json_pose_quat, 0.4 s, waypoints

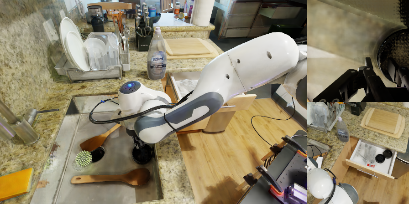R 607 442 -126, 0 -1 -100, -99 16 0, 31. Camera 263 614 504, 58 -44 -68, -59 -80 2
{"arm": {"position": [0.607, 0.442, -0.126], "rotation": [0.004, 0.647, -0.762, 0.004], "gripper": 0.031}}

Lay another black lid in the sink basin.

{"arm": {"position": [0.607, 0.434, 0.025], "rotation": [0.000, 0.642, -0.767, -0.001]}}
